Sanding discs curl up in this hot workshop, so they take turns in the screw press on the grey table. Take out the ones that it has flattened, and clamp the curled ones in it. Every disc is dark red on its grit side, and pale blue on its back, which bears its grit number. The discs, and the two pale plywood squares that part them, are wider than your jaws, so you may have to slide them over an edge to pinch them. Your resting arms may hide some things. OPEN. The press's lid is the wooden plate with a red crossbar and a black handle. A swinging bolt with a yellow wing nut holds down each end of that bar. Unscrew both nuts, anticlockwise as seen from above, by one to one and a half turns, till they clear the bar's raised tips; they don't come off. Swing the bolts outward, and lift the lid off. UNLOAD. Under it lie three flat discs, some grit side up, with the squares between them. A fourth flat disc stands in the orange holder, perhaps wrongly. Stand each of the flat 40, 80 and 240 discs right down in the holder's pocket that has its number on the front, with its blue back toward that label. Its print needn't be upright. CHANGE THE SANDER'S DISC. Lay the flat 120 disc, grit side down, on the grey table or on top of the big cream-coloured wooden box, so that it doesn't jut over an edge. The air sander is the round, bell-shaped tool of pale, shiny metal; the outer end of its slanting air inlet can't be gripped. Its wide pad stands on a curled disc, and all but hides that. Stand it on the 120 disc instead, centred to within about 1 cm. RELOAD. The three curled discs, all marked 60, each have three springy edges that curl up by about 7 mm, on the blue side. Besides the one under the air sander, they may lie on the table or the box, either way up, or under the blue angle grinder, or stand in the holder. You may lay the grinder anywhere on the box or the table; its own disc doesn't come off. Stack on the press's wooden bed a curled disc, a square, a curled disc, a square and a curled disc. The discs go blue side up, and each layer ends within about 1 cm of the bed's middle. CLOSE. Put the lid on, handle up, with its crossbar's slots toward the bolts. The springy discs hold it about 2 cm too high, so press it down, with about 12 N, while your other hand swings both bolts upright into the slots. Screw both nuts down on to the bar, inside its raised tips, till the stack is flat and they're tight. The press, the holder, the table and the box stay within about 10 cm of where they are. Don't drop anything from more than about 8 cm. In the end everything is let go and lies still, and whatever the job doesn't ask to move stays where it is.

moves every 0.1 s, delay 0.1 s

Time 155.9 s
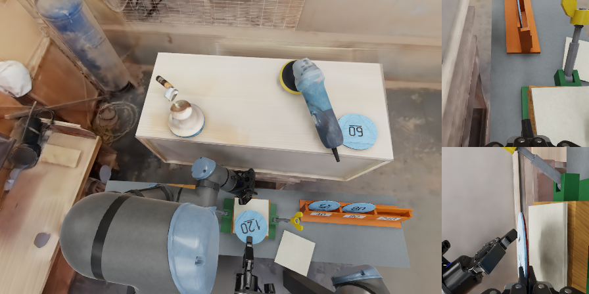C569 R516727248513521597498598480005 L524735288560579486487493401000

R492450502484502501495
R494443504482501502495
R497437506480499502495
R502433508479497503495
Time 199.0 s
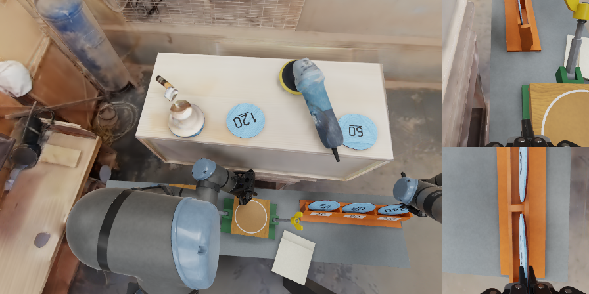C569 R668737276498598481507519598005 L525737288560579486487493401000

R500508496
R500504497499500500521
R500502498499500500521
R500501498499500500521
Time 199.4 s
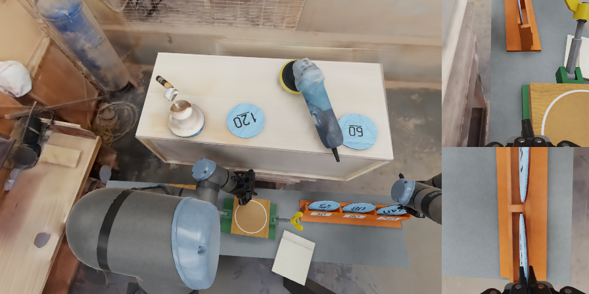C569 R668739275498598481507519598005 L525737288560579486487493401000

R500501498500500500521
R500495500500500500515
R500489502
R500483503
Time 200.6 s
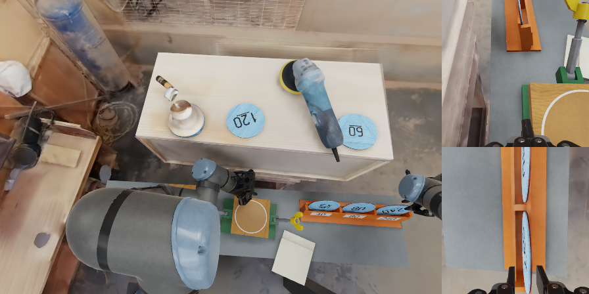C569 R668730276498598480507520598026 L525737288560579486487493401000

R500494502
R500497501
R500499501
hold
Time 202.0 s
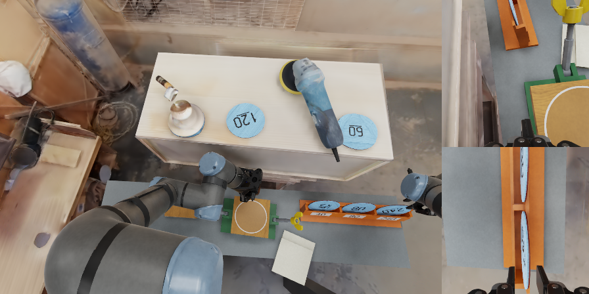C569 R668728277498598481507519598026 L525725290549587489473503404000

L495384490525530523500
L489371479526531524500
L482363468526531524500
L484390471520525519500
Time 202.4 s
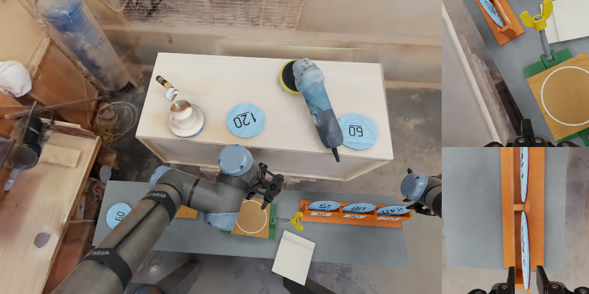C569 R668728276498598481507519598026 L524695289527596500446515418000

L477382463521525520500
L472385458520524519500
L469391456519522518500
L472411462516518515500
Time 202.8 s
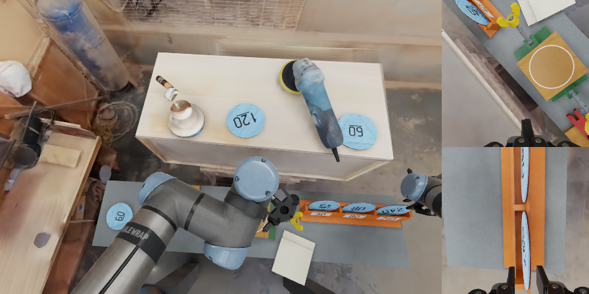C569 R668728276498598481507519598026 L519667281512598513426518435000

L480439472511512510500
L487464483506507506500
L493481490503504503500
L497491495
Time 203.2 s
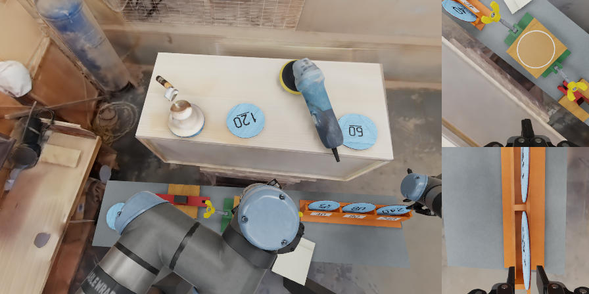C569 R668728276498598481507519598026 L514650273505597523418517446000

L499495498
L500498499
hold
hold
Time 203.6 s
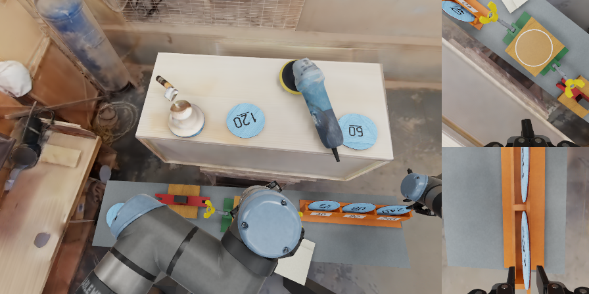C569 R668728276498598481507519598026 L513648273504597523417516447000

hold
L498498508499499500500
L490491531497496501500
L476483563494493501500
L456475599491489501500
L432469628488485500500
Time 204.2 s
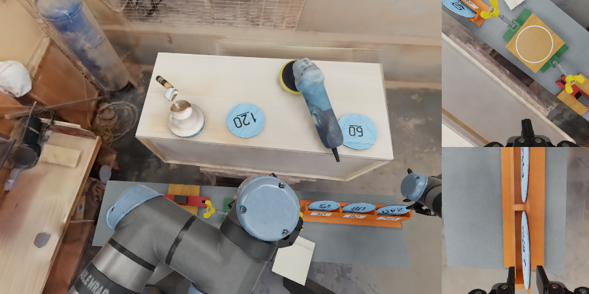C569 R668728276498598481507519598026 L511646279503598521418515445000

L440475607490487500500
L420475617489485499500
L437483584492489499500
L418483593490488498500
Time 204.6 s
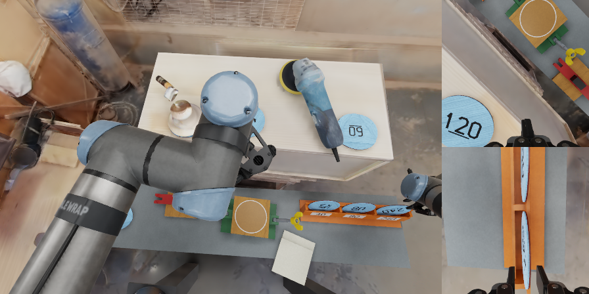C569 R668728276498598481507519598026 L494638309501599512426509434000

L405484593490487496500
L420488574492490497500
L418490568493490496500
L432494551494492497500
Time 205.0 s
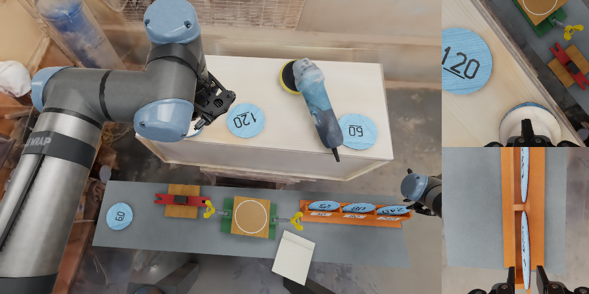C569 R668728276498598481507519598026 L477635327502600506431505428000

L451497535496494498500
L468499522497496498500
L482500512499498499500
L491501506
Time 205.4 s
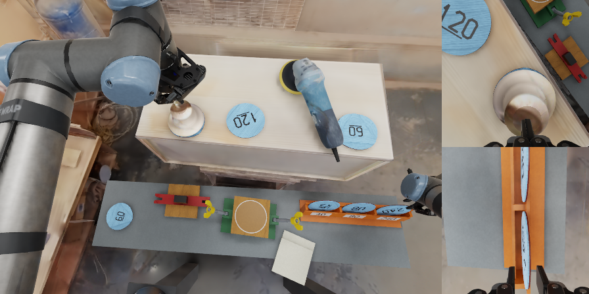C569 R668728276498598481507519598026 L464633337504600502435504424000

L495501503
L497501502
L499501501
hold
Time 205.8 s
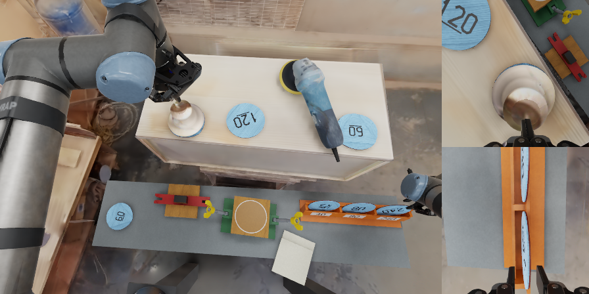C569 R668728276498598481507519598026 L462633338504600502436504424000

hold
hold
hold
L500500499499500500540
L500500499499500500540
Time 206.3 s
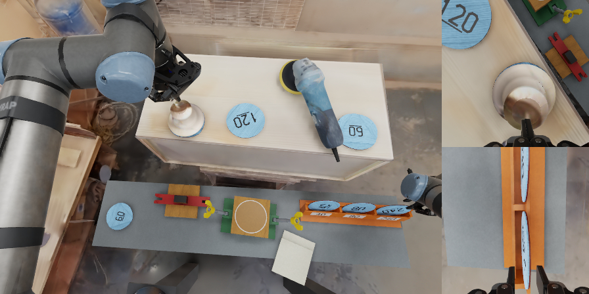C569 R668728276498598481507519598026 L462633338504600502436504423000

L500500499499500500540
L500499500500500500540
L500501500500497500540
L500503500500494500540
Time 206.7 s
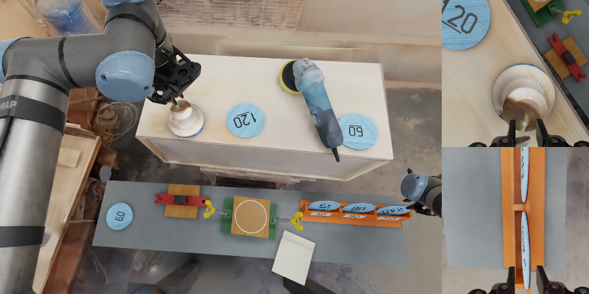C569 R668728276498598481507519598026 L462633338504600501436504423032

L500507500500487500540
L499512499499480500540
L499517499499481500540
L500520499500483500530
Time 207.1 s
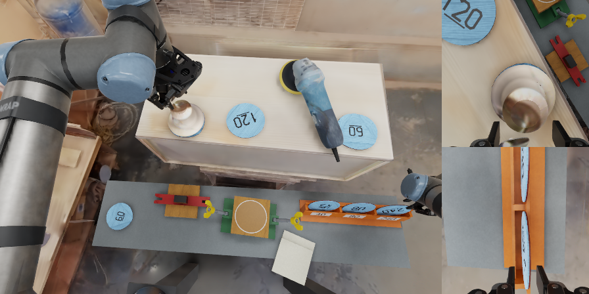C569 R668728276498598481507519598026 L462635338504600501443504418065

L500522499500487500515
L500523500500490500508
L500519500500493500500
L501518500500496500500
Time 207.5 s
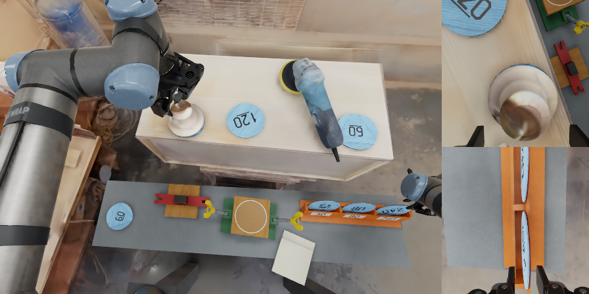C569 R668728276498598481507519598026 L462640338504600501454503411087

L501518500
L501518500
L501518500
L501515500
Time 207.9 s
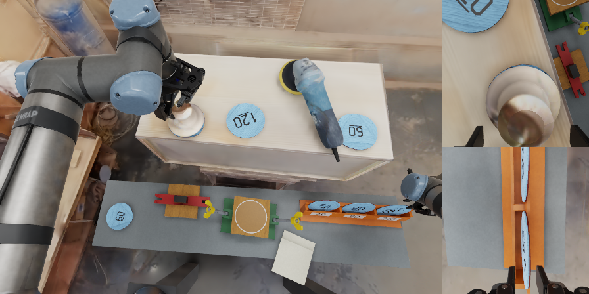C569 R668728276498598481507519598026 L462644338504600501456503410087

L501511500
L500507500
L500504500500500500460
L500502500500500500460
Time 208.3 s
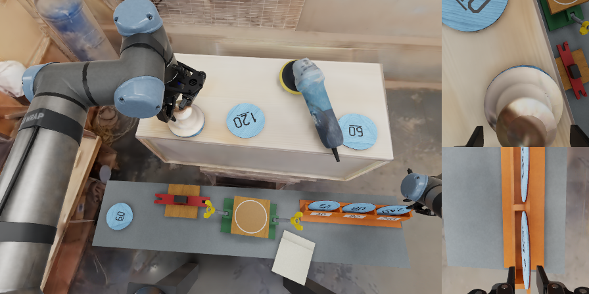C569 R668728276498598481507519598026 L462647338504600501456503410087

L500501500500500500460
hold
L500500500500500500460
L500499500500500500460
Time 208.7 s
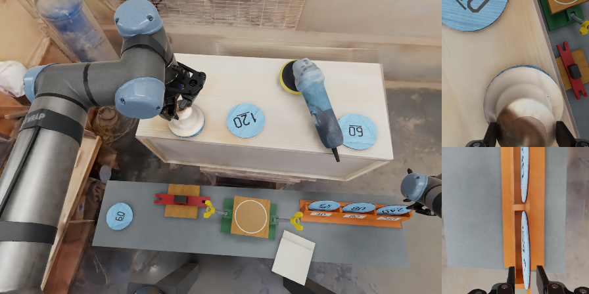C569 R668728276498598481507519598026 L462647338504600501456503410064

L500493500500500500460
L500487500500500500460
L500481500
L500480500
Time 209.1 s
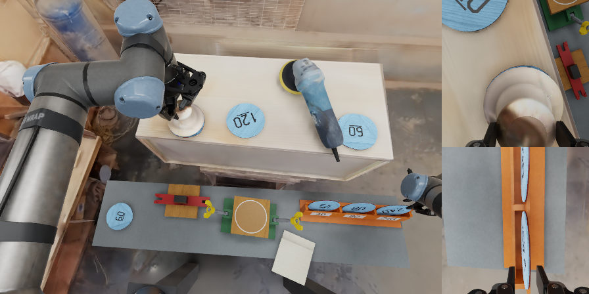C569 R668728276498598481507519598026 L462647338504600501456503410064

L500479501
L500479500
L500483500
L500487500
